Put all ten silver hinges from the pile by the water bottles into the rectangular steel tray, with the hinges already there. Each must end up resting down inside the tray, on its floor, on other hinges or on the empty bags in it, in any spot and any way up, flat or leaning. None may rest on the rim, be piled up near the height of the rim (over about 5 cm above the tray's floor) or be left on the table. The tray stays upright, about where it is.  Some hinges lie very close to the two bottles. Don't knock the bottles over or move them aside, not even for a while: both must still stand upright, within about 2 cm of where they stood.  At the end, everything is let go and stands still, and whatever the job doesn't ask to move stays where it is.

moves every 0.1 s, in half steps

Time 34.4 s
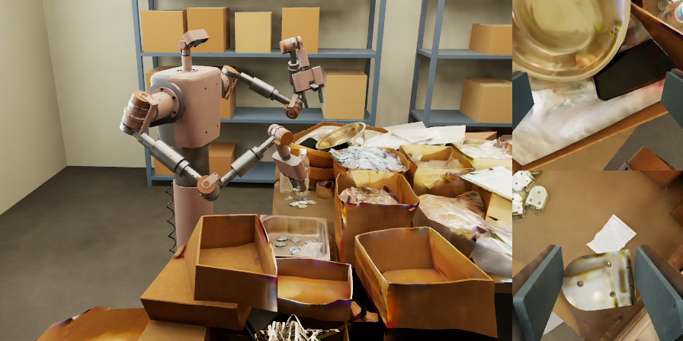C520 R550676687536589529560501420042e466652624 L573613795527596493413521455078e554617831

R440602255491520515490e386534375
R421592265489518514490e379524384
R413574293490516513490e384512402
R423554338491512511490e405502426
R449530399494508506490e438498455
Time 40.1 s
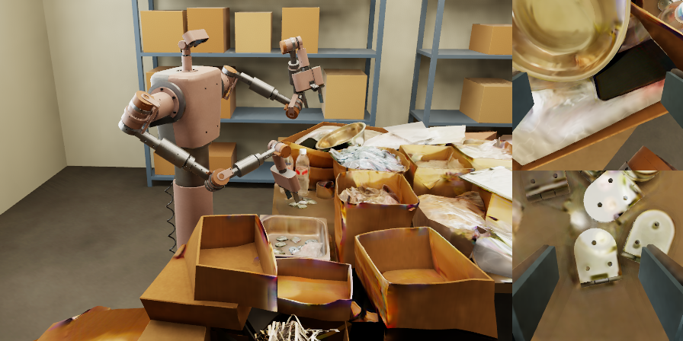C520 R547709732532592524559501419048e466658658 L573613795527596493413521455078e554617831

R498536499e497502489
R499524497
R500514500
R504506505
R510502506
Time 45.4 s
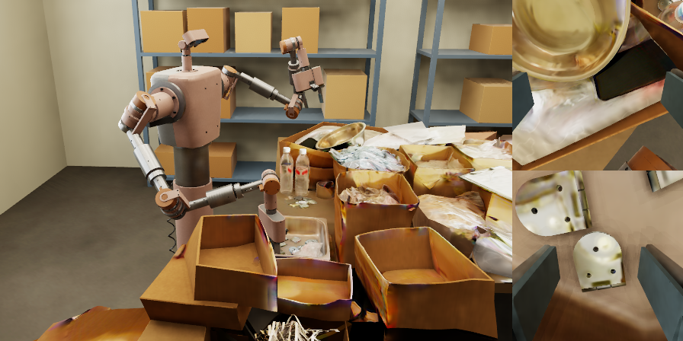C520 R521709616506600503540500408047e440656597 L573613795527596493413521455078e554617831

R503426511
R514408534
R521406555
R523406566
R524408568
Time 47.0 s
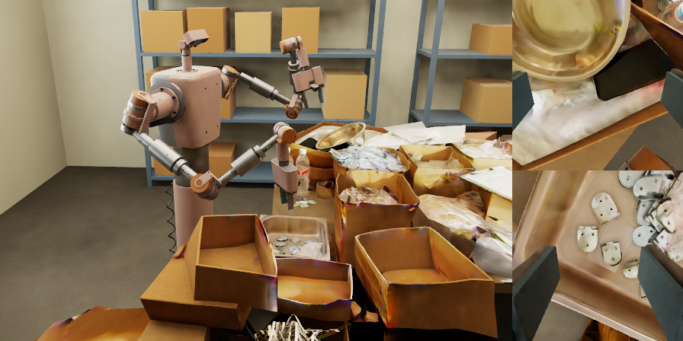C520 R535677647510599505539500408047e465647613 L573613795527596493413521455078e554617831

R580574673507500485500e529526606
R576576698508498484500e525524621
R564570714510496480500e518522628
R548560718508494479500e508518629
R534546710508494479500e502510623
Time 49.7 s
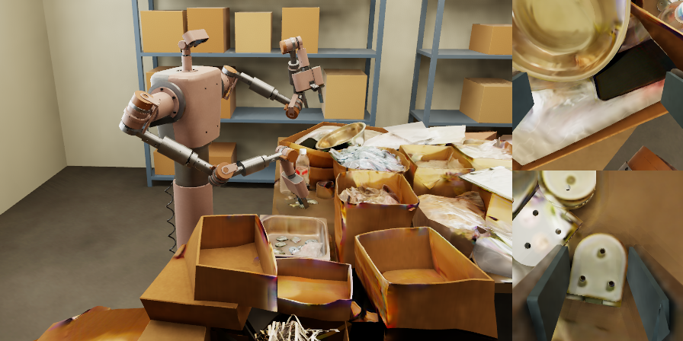C520 R560714728538591518543500410034e469654662 L573613795527596493413521455078e554617831

R498502499500500500468
R497502501500500500468
R498466496
R498430492
R495410469
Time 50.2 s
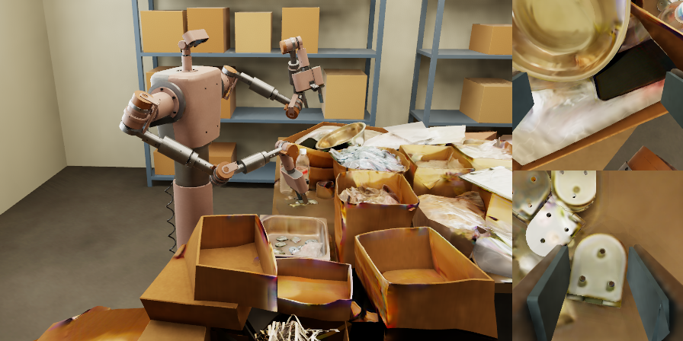C520 R558708727537591518543500410034e470653660 L573613795527596493413521455078e554617831

R492406448
R491410434e516484435
R491412429e515482437
R495448457
R501482487
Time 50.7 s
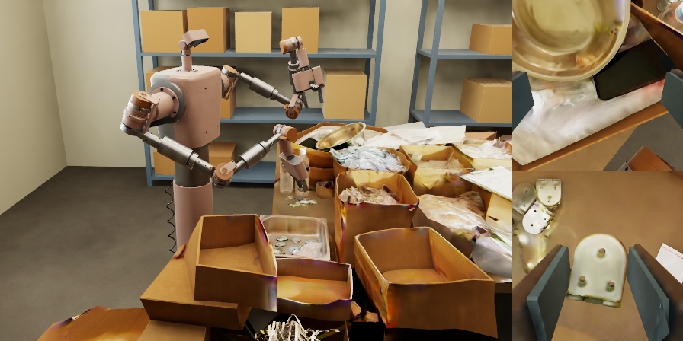C520 R556687713537591517542500409034e473650647 L573613795527596493413521455078e554617831

hold
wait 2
R501502479e498502487
R497506428500502504490e489508456
R489508364499504509490e477512418
R480506313498506511490e462514386
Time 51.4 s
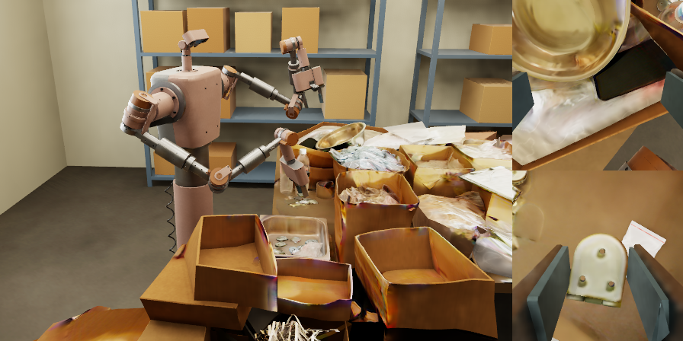C520 R555688700534592517543501410034e471651639 L573613795527596493413521455078e554617831

R466502285497508510490e446512369
R454494283496508507490e434508369
R445488301495506504490e432504381
R448486342495504504490e439500407
R464490401e460496443
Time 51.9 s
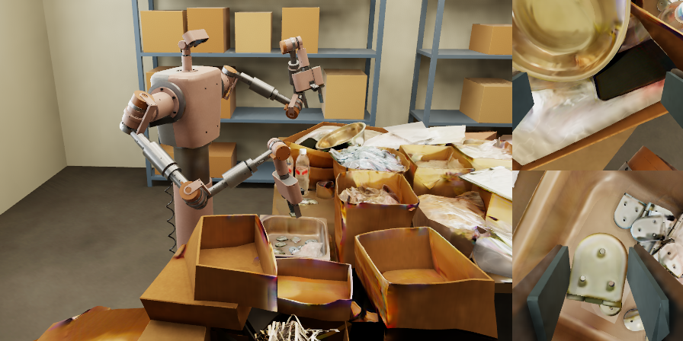C520 R543687647529595512538500408034e456653608 L573613795527596493413521455078e554617831

R486494461e483498478
R498498492
hold
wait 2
R500522500
R500542500
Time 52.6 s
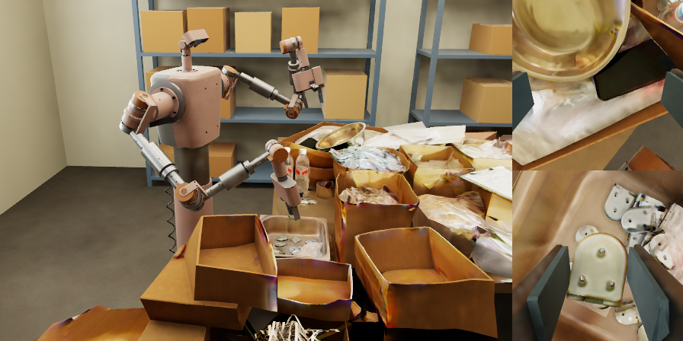C520 R542689645529595512539500408034e453654606 L573613795527596493413521455078e554617831

R497552501
R498552499
R498552499
R498552499
R497550501
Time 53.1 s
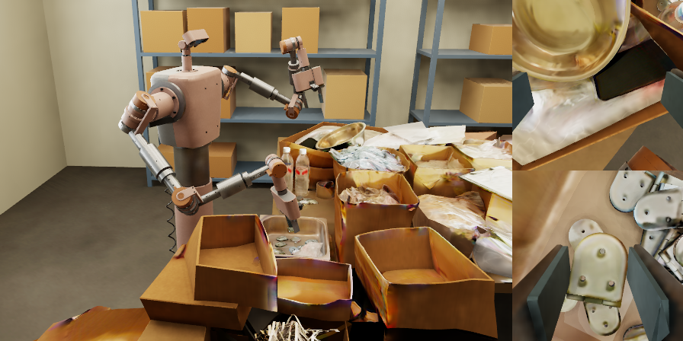C520 R542700645529595512539500408034e449658607 L573613795527596493413521455078e554617831

R497550501
R500542500
R500534500
R500518500500500500514
R500504500500500500514
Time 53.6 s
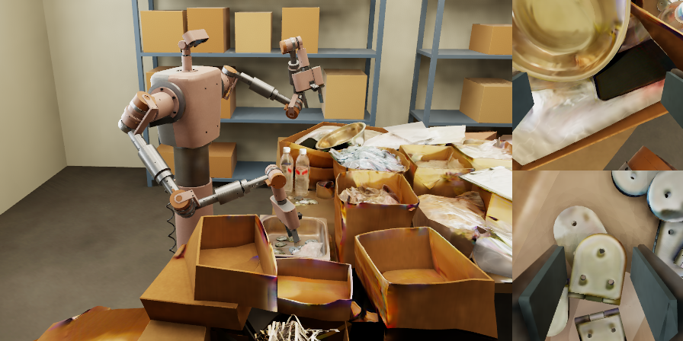C520 R541710645529595512538500408043e446660608 L573613795527596493413521455078e554617831

R500500500500500500508
hold
hold
hold
R501470503
R501442505
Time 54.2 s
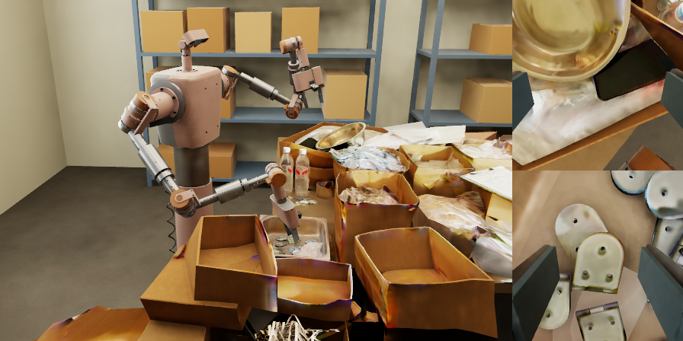C520 R541707644528595512538500408048e447660608 L573613795527596493413521455078e554617831

R509424524
R514418539
R517420553500500500495e551480536
R519422558500500500495e553480544
R519422561
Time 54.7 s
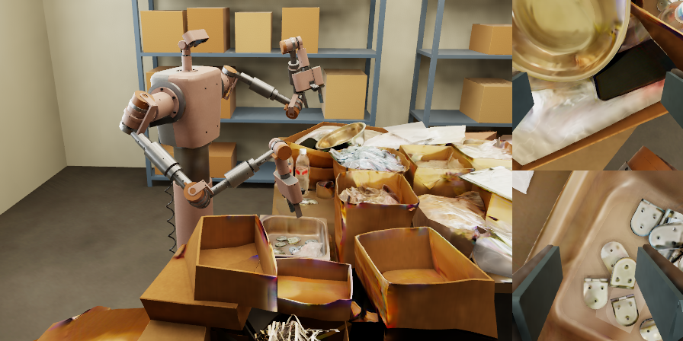C520 R544689655528595512538500407044e458655614 L573613795527596493413521455078e554617831

R519422558
R513454536
R504486512e508500514
hold
hold
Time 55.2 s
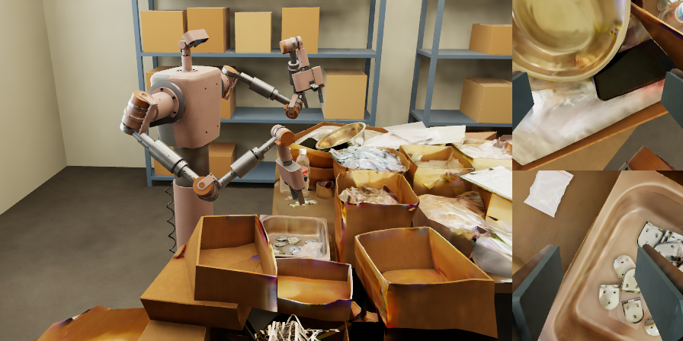C520 R547679662529595511538500407044e465651619 L573613795527596493413521455078e554617831

hold
hold
R505504510501500498500e500504504
R523518540503498495500e504508524
R545534581506496490500e509514547
R557548619508494486500e512516568
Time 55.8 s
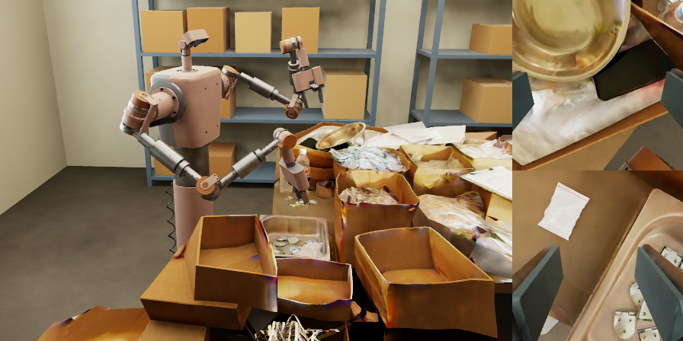C520 R553683673534593515540501408044e466653626 L573613795527596493413521455078e554617831

R561556647509494485500e512518584
R558558666510492483500e509518597
R549556677510490480500e506516602
R537548677510490480500e500512600
R526538670509490482500e498508595
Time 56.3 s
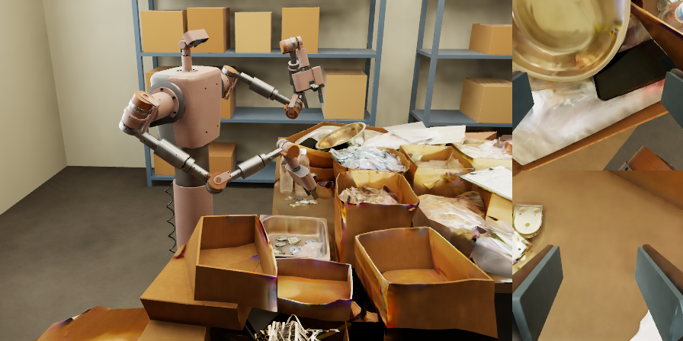C520 R567696716548584527546501411044e467656649 L573613795527596493413521455078e554617831

R514526647508490484500e495504581
R505516615507492485500e493502561
R500508570503494490500e496500537
R500504528e500500516
R500502504
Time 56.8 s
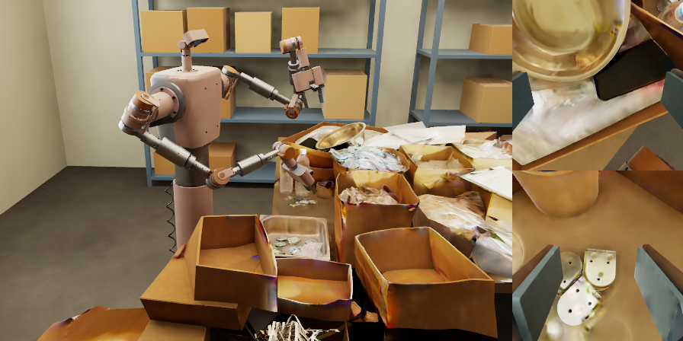C520 R568699737554578533551501414044e466657661 L573613795527596493413521455078e554617831

hold
hold
hold
R511518502500506500460
R518536504500512500460
R517546503499512502478
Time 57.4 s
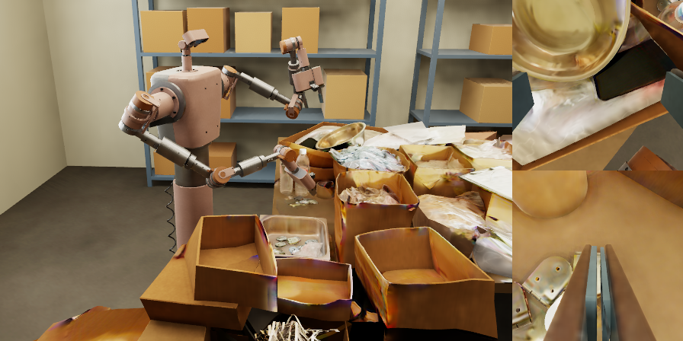C520 R571703737555578530547501412001e466657663 L573613795527596493413521455078e554617831

R513546506499510502500
R511538502
R504536498
R502524497
R501514498
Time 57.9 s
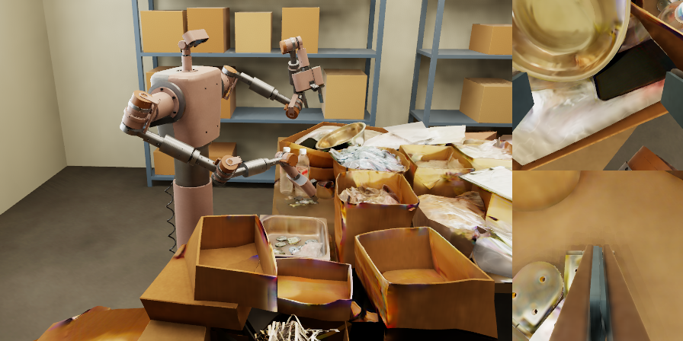C520 R573712738556578528543501410000e472651660 L573613795527596493413521455078e554617831

R508508486
R515506472e486516501
R515506467e480522506
R516504470
R508486484500500500540
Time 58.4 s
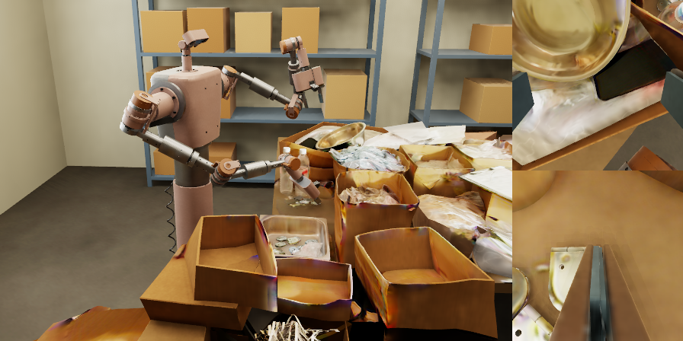C520 R576712733556578528543501410008e471652660 L573613795527596493413521455078e554617831

R502468492500500500540
R500454500500500500527e498502503
R501448503500500500505e499502506
R499450506
R500456504
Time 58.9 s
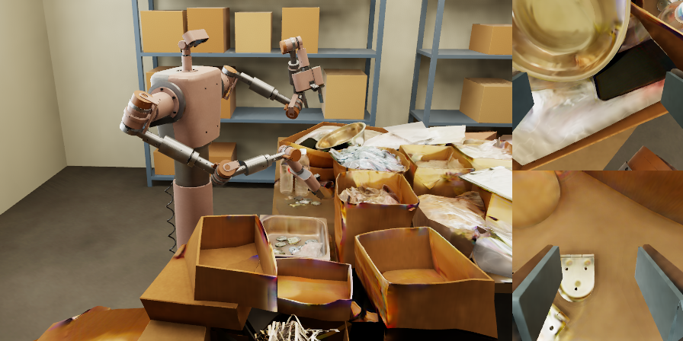C520 R576702732556579527543500410044e471652659 L573613795527596493413521455078e554617831

R501474503
R500492500
hold
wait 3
R503518511503500495500
R507538523505500489500
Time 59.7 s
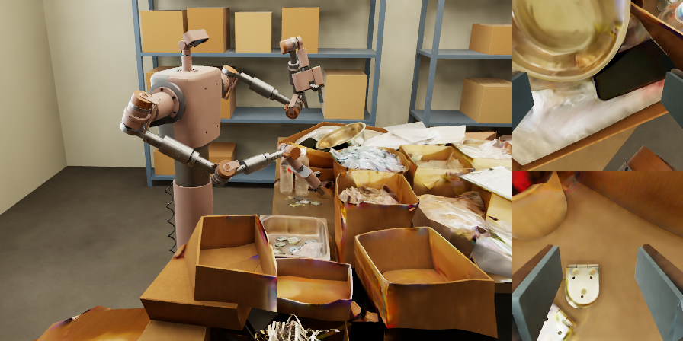C520 R577701734558576528543500410044e471652659 L573613795527596493413521455078e554617831

R504548524506500487500
R502552520506500490500
R502546513
R500540504
R499526502
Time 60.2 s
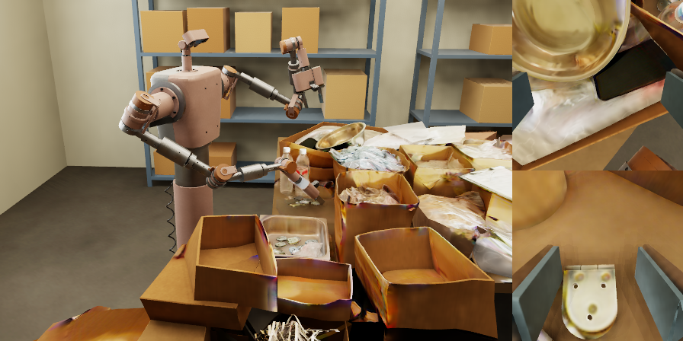C520 R578712737563572530543501410044e467656662 L573613795527596493413521455078e554617831

R499514502
R500508500500500500460
R500502500500500500460
R498502499500500500470
R498502499500500500470
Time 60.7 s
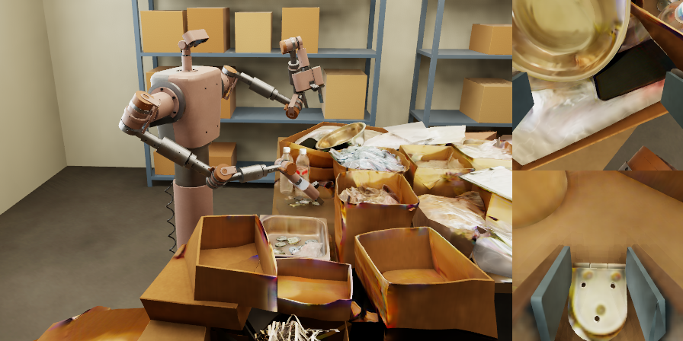C520 R578713737563571531543500410032e467656662 L573613795527596493413521455078e554617831

R500502500499500502470
R498472499
R497442493
R489426479
R484418465e494508459
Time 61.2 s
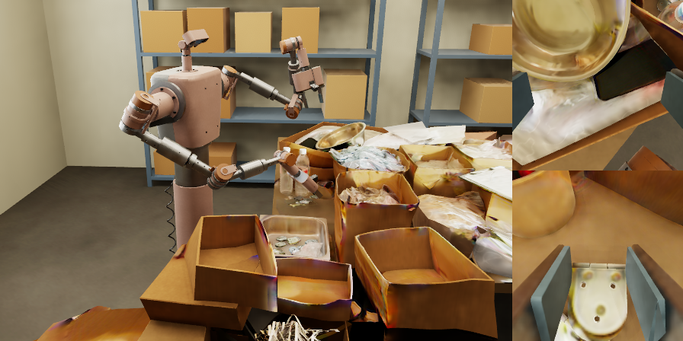C520 R575702735562572531544501410032e468656657 L573613795527596493413521455078e554617831

R479422454e491510453
R476424450
R475426449
R473424448
R485454470
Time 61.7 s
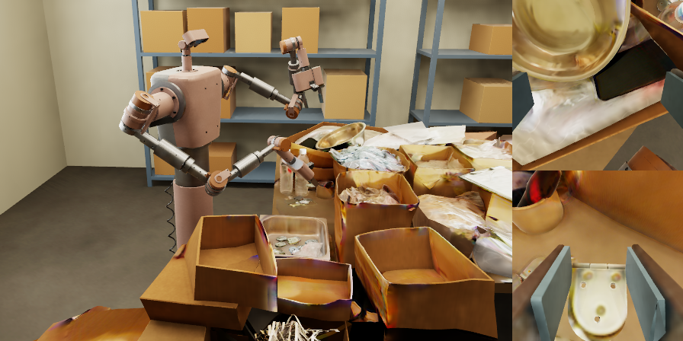C520 R569684722562572530543500410032e467657645 L573613795527596493413521455078e554617831

R498486492
hold
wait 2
R493502481499502502490e497502486
R477512423498504511490e484510453
R453520354496506518490e466516414
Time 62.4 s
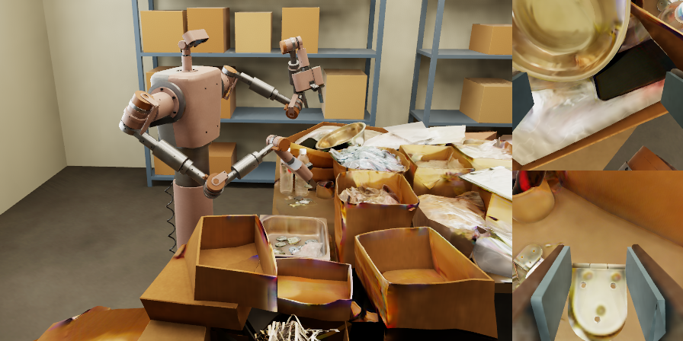C520 R565685712559575529542502409032e464657637 L573613795527596493413521455078e554617831

R426520303493508524490e448516382
R400514280491508527490e431510367
R381504280488506528490e421502368
R375496305485502524490e419496383
R390490349488500516490e428492407
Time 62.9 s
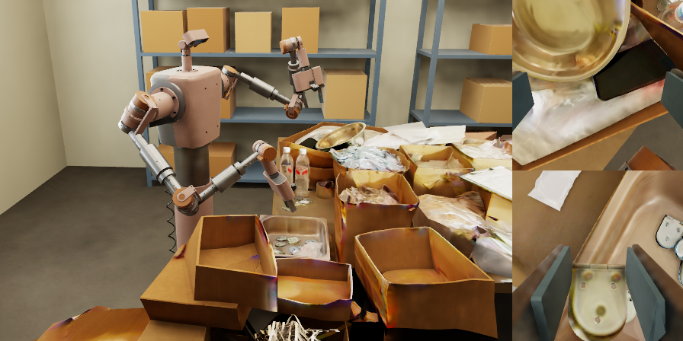C520 R540687663542589519538501408032e448659609 L573613795527596493413521455078e554617831

R428492407492500509490e451492442
R472496462e481496477
R495500492
hold
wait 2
R499520502
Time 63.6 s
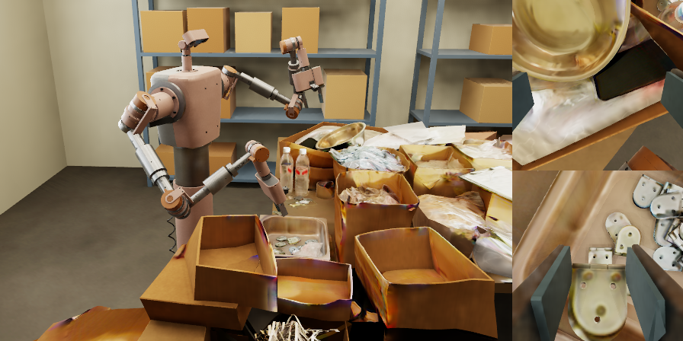C520 R531687652538591516539500408032e442659602 L573613795527596493413521455078e554617831

R500540500
R497550501
R497552501
R500552500
R500550500
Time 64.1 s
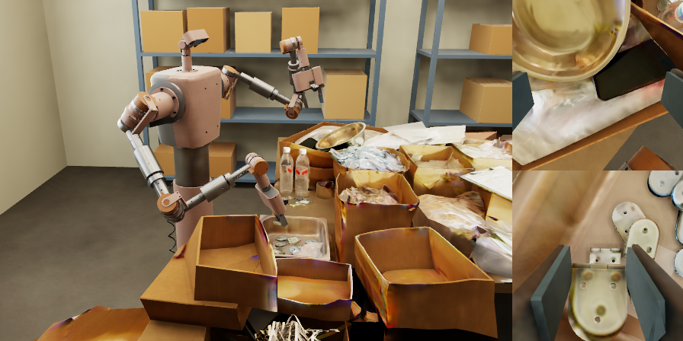C520 R531698652538591516539500408032e437662603 L573613795527596493413521455078e554617831

R498550499
R497550501
R497542501
R498534499
R500518500500502500523
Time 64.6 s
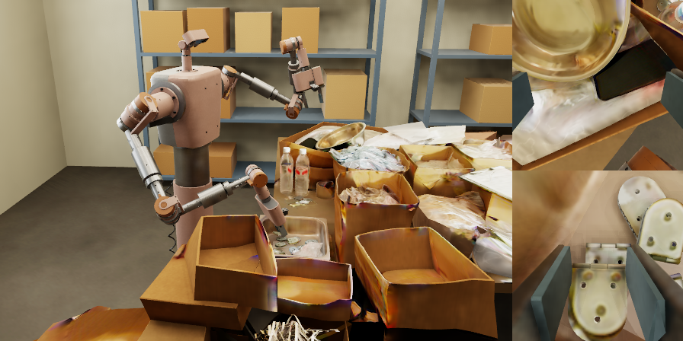C520 R531709652538591516539500408035e433665604 L573613795527596493413521455078e554617831

R499504502502502501523
R500500500500500500514
hold
hold
hold
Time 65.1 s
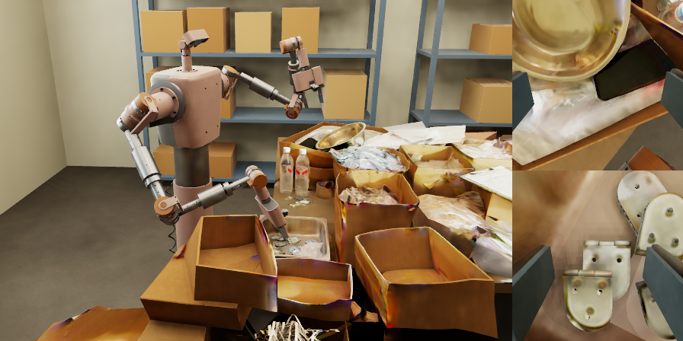C520 R531710652538591516538500408054e433665604 L573613795527596493413521455078e554617831

R500472500
R500442500
R502418501
R502406501
R510406515
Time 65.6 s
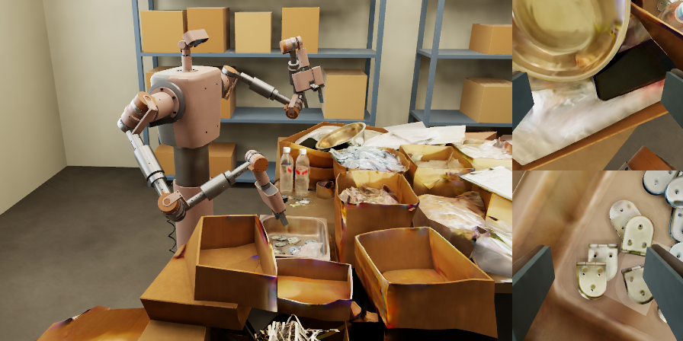C520 R531693652538591515538500407054e439661603 L573613795527596493413521455078e554617831

R514410527
R511448521
R505484508
hold
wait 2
R504502505502498501500e505500503
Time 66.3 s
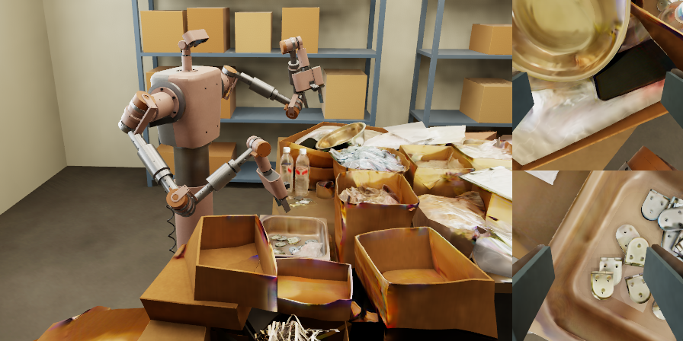C520 R532683656539591516539500408054e446658604 L573613795527596493413521455078e554617831

R519506526503490502500e516500517
R539510552506482501500e531500533
R553512582510474499500e543500549
R562516606511468497500e550498563
R567520625511464497500e557496576
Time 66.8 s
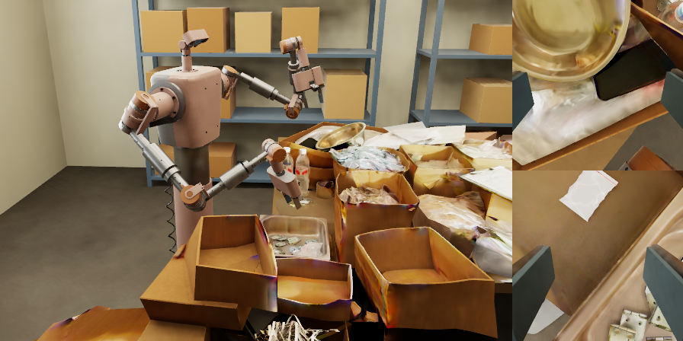C520 R543687671535590528555505417054e454658614 L573613795527596493413521455078e554617831

R566524638512462496500e559492587
R561524650513462494500e557488595
R553526656510460495500e554482600
R542526654509462494500e550476603
R532526648507466492500e540476599
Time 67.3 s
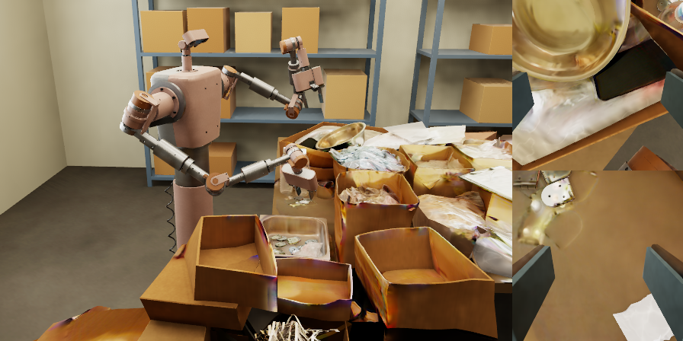C520 R559694712525584548584506446054e469653640 L573613795527596493413521455078e554617831

R519526638505468491500e533476592
R512526619503472490500e523476582
R505522596501478494500e517478569
R500516570500484496500e511482551
R498510541500490496500e506490529
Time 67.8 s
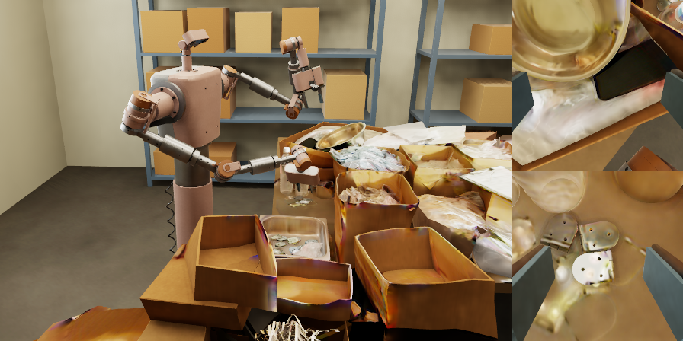C520 R561699738520581555594500466054e474648658 L573613795527596493413521455078e554617831

R500504516e503496511
hold
hold
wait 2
R500520504
R500540507
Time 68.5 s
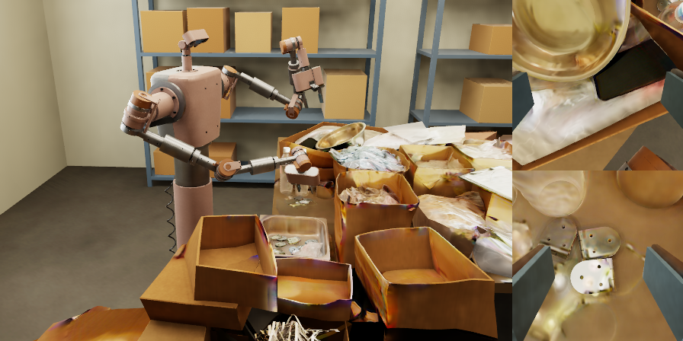C520 R562701739520581556594499467054e474648659 L573613795527596493413521455078e554617831

R499548506
R497550505
R498544503
R499536502
R498526499
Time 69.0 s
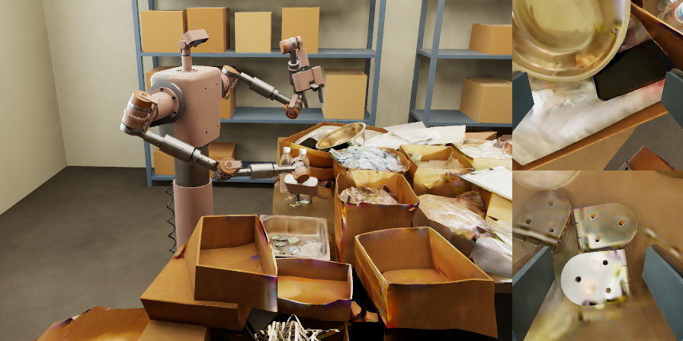C520 R561713740520581555594500467054e474649660 L573613795527596493413521455078e554617831

R498516499
R499506502499500502460
R500502500499500502460
R499502497498500499460
R498502499500500500460
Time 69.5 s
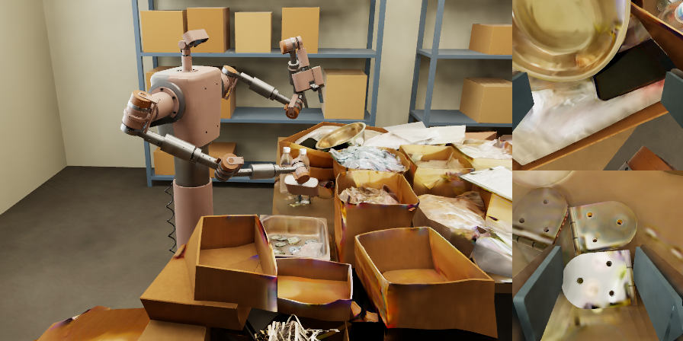C520 R562714740520581555594500466041e475647659 L573613795527596493413521455078e554617831

R498502499500500500460
R498468496
R498436492
R495420474e501500463
R493414454e498502450
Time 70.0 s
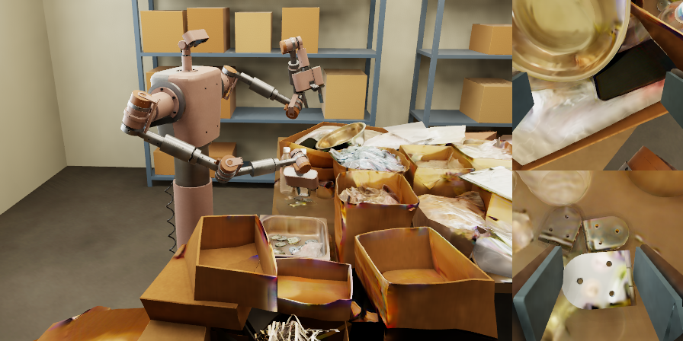C520 R560704738519581555594500467041e476647654 L573613795527596493413521455078e554617831

R490412443
R486418438
R487418436
R488418434
R488418434
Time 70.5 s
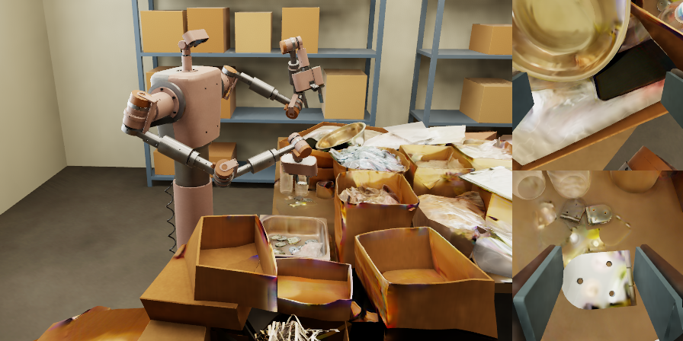C520 R556681721519581555594500467041e476645638 L573613795527596493413521455078e554617831

R487418436e498490464
R492452463e497498486
R501482491
hold
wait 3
R501508475499502502490e496502488
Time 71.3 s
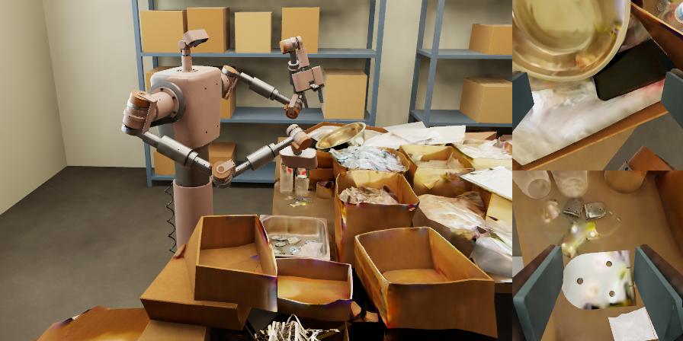C520 R555672713520581555594500466041e474644631 L573613795527596493413521455078e554617831

R504530409493510503490e479512454
R501556330489518507490e456520415
R488576258482526510490e431524383
R461584214478532513490e406524366
R430580200477532514490e388518364
